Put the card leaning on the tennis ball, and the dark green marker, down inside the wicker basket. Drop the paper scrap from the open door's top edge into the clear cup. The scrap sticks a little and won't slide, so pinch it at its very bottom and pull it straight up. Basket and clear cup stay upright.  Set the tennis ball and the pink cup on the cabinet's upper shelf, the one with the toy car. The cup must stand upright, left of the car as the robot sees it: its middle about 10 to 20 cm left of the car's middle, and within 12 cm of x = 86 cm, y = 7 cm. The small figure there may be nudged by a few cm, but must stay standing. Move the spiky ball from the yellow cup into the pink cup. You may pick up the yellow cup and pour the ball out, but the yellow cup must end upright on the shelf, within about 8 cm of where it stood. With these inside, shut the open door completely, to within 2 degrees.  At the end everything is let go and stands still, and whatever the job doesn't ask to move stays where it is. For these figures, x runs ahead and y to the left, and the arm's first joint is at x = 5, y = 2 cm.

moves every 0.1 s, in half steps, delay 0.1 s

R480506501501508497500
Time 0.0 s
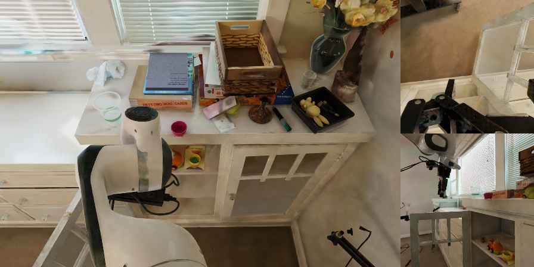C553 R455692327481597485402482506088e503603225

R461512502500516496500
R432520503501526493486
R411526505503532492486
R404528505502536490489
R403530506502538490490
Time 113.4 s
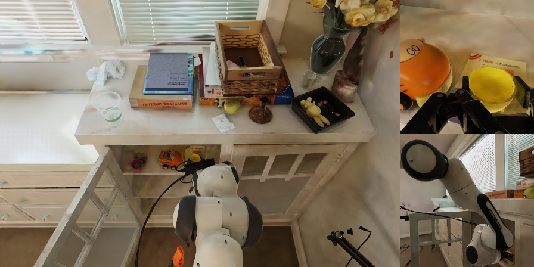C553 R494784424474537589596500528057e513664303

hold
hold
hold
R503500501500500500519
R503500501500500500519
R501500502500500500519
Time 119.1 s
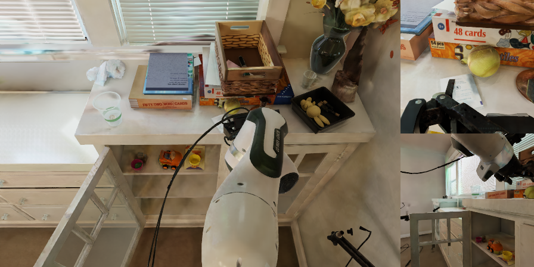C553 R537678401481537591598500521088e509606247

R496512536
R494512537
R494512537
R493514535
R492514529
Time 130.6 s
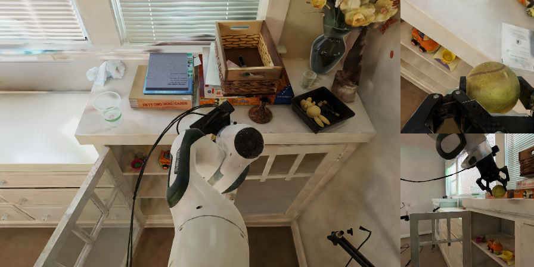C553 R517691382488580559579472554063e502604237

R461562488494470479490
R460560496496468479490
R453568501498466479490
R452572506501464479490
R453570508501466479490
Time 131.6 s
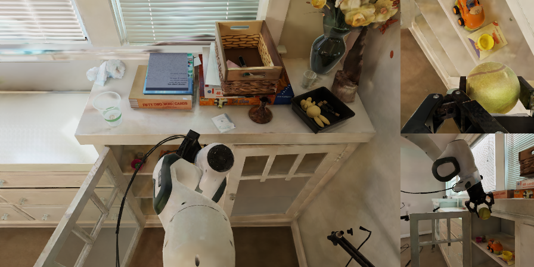C553 R500718374485588546546465582063e502606245

R451570513502466481490
R445572516503466483490
R443574520503468483490
R445566523504470485490
R441566530504472487490
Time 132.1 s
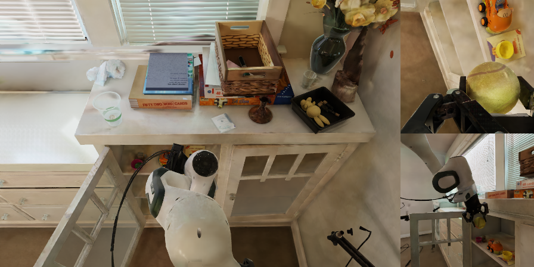C553 R491732372486590540524464590063e504608253

R438566538505476488490
R444558539506482490490
R438558551508484494490
R432558561509486496490
R436552564509488496490
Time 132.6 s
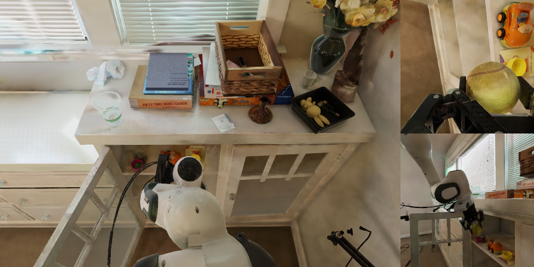C553 R482744373487591539510462592063e503613264

R433552572510490497490
R429552578511492499490
R431550577513494498490
R428552581513494498490
R425554582513494500490
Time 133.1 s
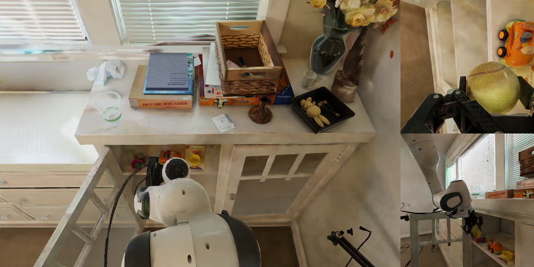C553 R471753380487590541504459591063e498620274

R428550581513494500490
R428552583513494500490
R428556583513494500490
R428552581513494500490
R425554582513494500490
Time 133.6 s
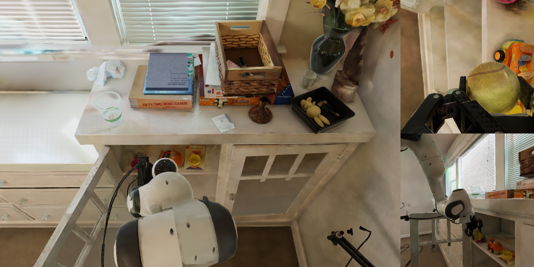C553 R460762389485589544500456590063e491629284

R423556583513494500490
R426552580513496500490
R428552579513496500490
R432546574513498500490
R438540569513498500490
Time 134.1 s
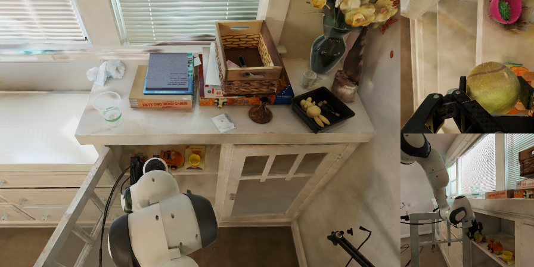C553 R449771397484588546496453588063e484640290

R446534563513498503490
R453528557513498503490
R465520547510500502490
R470516542510500502490
R471512539510500502490
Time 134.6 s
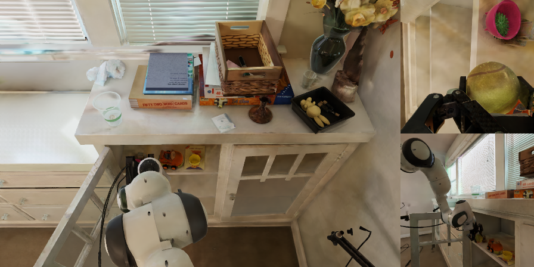C553 R444776402484586548494451587063e479647294

R470512538510500502490
R469512536510500502490
R469514536509500500490
R469514536509500500490
R471512532509500500490
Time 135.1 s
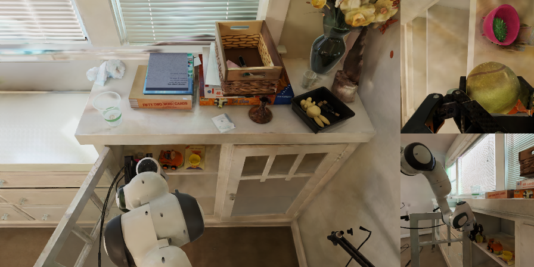C553 R442777404484586549494450586063e478650295

R476510528507500501490
R481506525507500501490
R483504524508500503490
R485502523508500503490
R485502523508500503490
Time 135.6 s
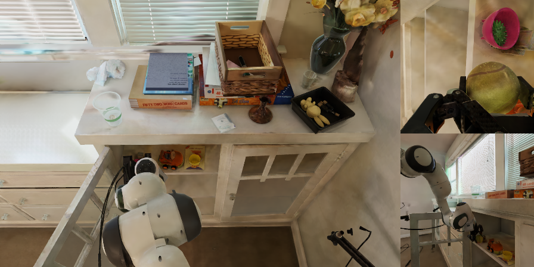C553 R440778405484585550493449586063e476652295

R485504519
R488504513
R492502506
R496500502
hold
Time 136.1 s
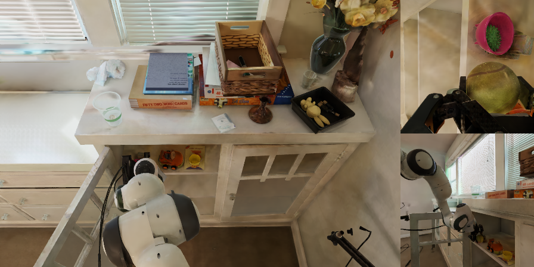C553 R438779408483584552494446584063e476655296

R502496499
R504496498
R503498496
R503498496
R503498496
R503498496
R503498496
R503498496
R503498496
R503498496
R503498496
R503498496
R503498496
R503498496
R501498497
R502502504
R502508513
R503518528
R503526541
R501530547
R497536548
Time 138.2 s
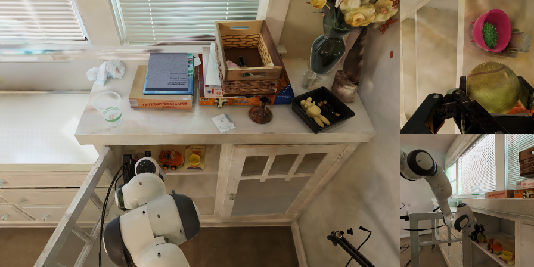C553 R440779410483584552495446584063e476656297

R496538545
R492538542
R492536538
R492534533
R491534531
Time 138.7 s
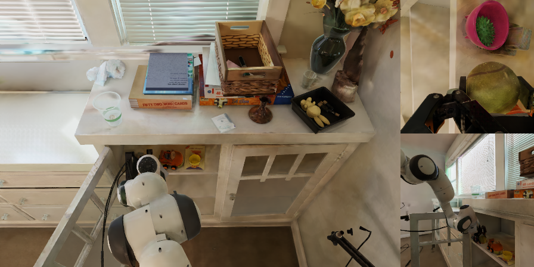C553 R440782414484584552495446584063e476661298

R492534529
R492532524
R492530524
R492526520
R492522520
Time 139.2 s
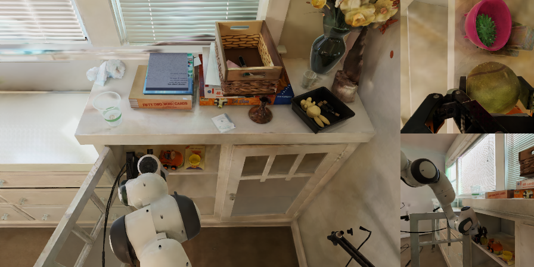C553 R440785416484583553495446584063e476664299

R493520517
R492518515
R494518514
R494518514
R494514514
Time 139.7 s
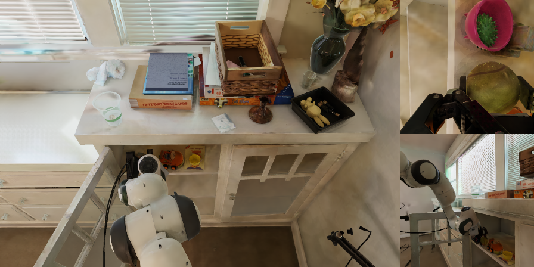C553 R440786416484584552494447584063e476665300

R493508513
R494506510
R497506504
R497506499
R498506496
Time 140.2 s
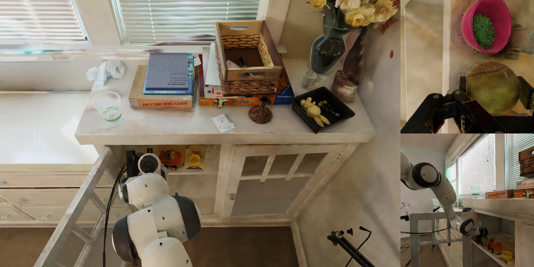C553 R439786419483583552494446584063e476667300

R500506496
R500506496
R500506496497500499514
R500506496
R500506496
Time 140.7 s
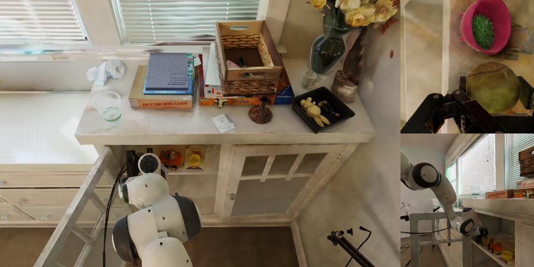C553 R439787419483584552494446584066e476668300

R499500498500500500496
R499496498500500500490
R499496498500500500493
R502496499
R502496499
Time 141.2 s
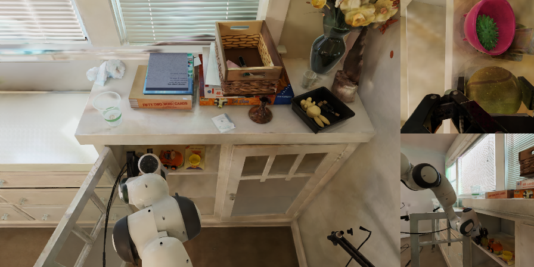C553 R439787418483584552494447584067e476668300

R502496499
R502496499
R502496499
R502496499
R502496499
R502496499
R502496499500500500514
R502496499500500500514
R501496497500500500510
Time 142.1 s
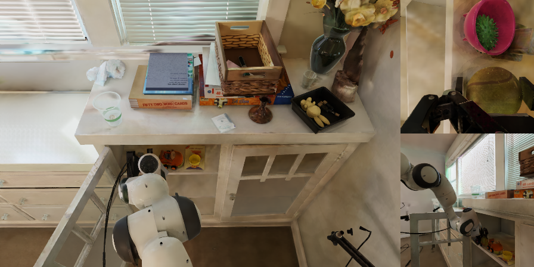C553 R439787418483584552494447584079e476668300

hold
hold
hold
hold
hold
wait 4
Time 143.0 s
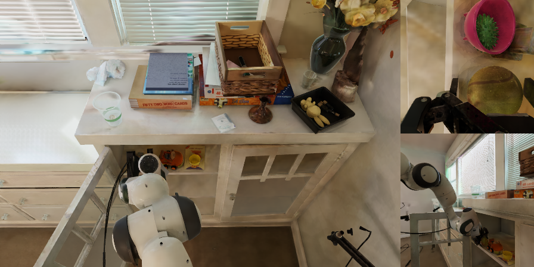C553 R439787418483584551494447585080e476668300

hold
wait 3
R501492497
R502484495
R505466484
R508450476
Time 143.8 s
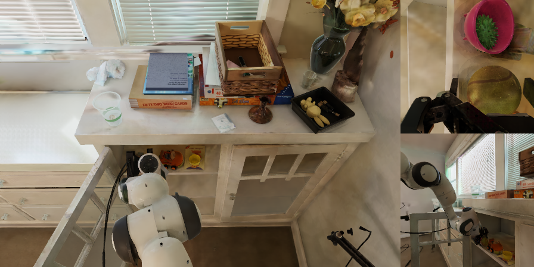C553 R439786417483584551494447585080e476665300

R508442453
R508438431
R506454436
R501452417497500499500
R498444403
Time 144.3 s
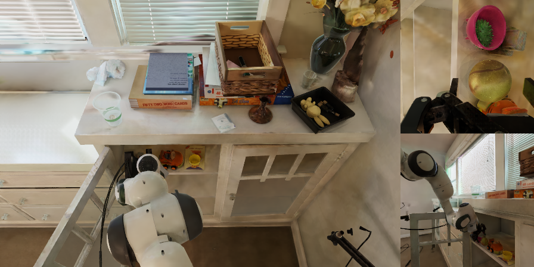C553 R440777409482584551494447585080e477653295

R489424389491498500494
R482404379487496500494
R478388379483494502489
R478380377480494501493
R475380378479494502486
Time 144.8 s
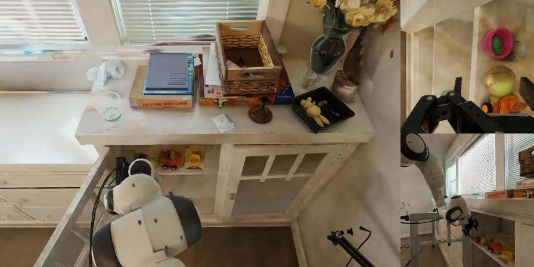C553 R435762391480587545492452588067e478635284

R472380382479494502491e534388394
R469382388479494502482e534402394
R465384394479496502489
R461386399479498502479
R453384403479498502488
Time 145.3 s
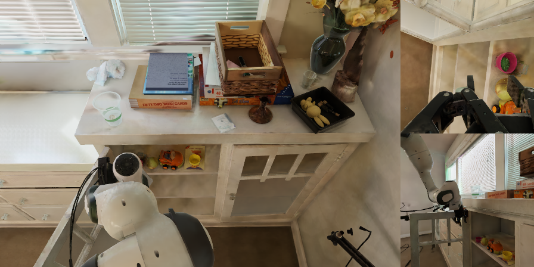C553 R426741372475591533487463592045e483618267

R453386407479498502476
R455384411478498500487
R453388416479500499476
R450392418479500499486
R442412433482502500481
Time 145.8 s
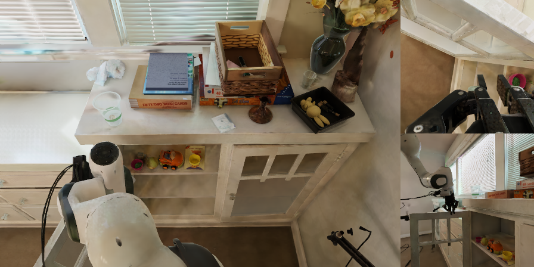C553 R416720354472594519482475595014e488609252

R436430447482502500489
R439452468487502500493
R430472481487504500500
R419486491484504499500
R413492496484504499500
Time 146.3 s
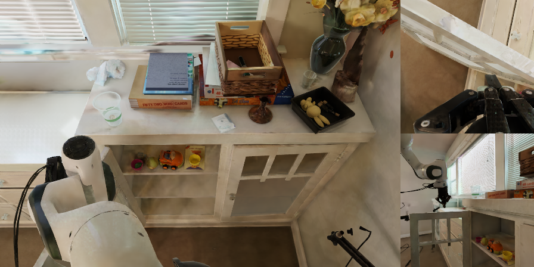C553 R405710343470595511479483596003e489607247

R401502503485504501500
R393510509483504502490
R388516509483504502498
R414514516487506500498
R415524518487506500500
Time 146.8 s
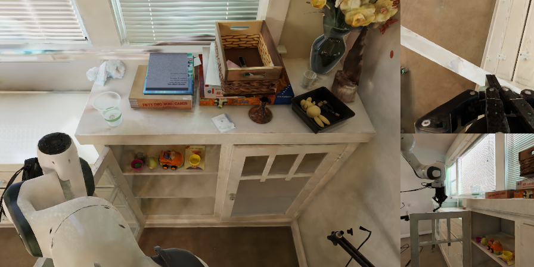C553 R389710339469595503476489596000e483610251

R419532516487506500500
R428532516487506500500
R443542520491506500500
R462548521493508499500
R474550524495508498500
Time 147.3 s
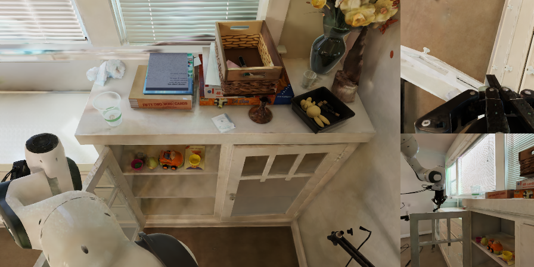C553 R380716337469595497474494596000e478614257

R477544525497508499500
R478538527498508501500
R476530528501508502500
R478526527501508502500
R478526527501508502500
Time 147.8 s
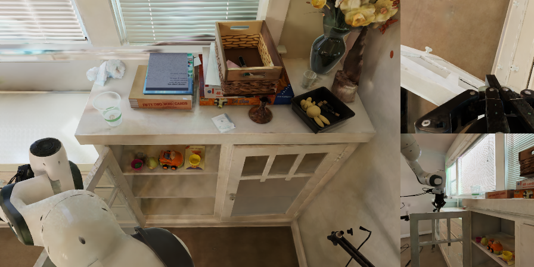C553 R380723337470595496475497597000e475616260

R479526526501508502500
R479526526502508504500
R479522526502506504500
R481516525501506502500
R482512522501506502500
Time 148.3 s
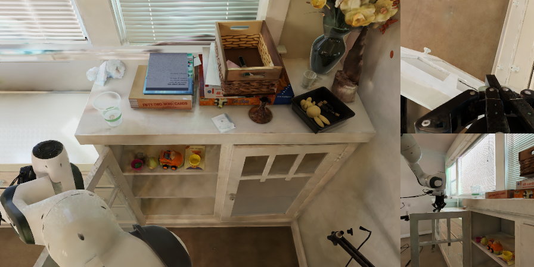C553 R379726338470595496476497597000e474617261

R483508524501506502500
R483508524503506501500
R483508524503506501500
R484508521
R488506517
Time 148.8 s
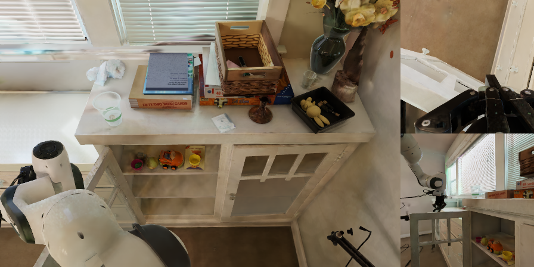C553 R378726339469595496476496597000e474618261

R493504513
R497500508
R502498504
R504498500
R505498497
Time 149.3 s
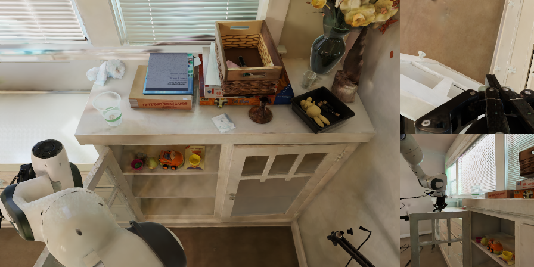C553 R376727341469595497478496598000e472619263

R505498497
R505498497
R505498497
R505498497
R505498497
R505498497
R505498497
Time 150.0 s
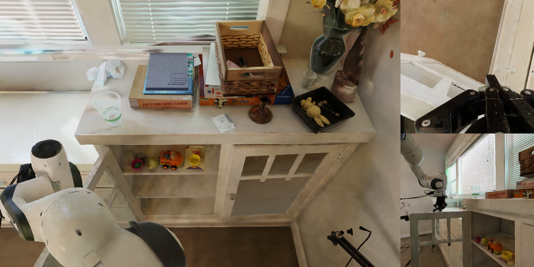C553 R377727341470595498478495597000e472619263

R504498496
R504498496
R504498496
R504498496
R504500496
R504500496
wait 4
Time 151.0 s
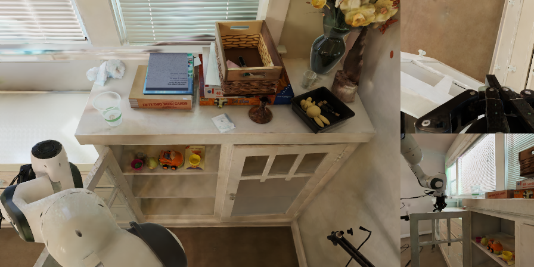C553 R377727340470595497478496597000e473618262

hold
R518500496500504504500
R538502490501506506500
R563500484504512512500
R583498478505516515500
R589496473506516517500
R597496474508520521500
